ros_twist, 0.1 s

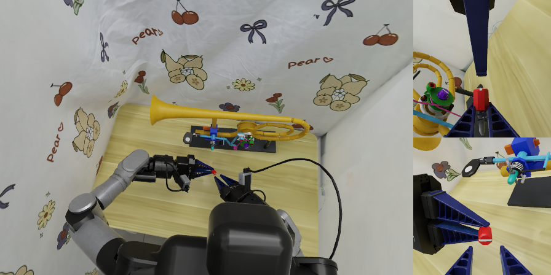R 351 17 199, 69 64 -33, 45 -74 -50, 29. L 377 49 186, 4 -97 -25, -57 18 -80, 14. Camera 20 56 1292, 41 2 -91, 7 -100 1

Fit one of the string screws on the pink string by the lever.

right_twist: {linear: {x: 0.024, y: 0.024, z: -0.012}, angular: {x: 0.00, y: 0.00, z: 0.00}}
right_gripper: {position: 0.029}
left_twist: {linear: {x: 0.000, y: 0.000, z: 0.000}, angular: {x: 0.00, y: 0.00, z: 0.00}}
left_gripper: {position: 0.000}
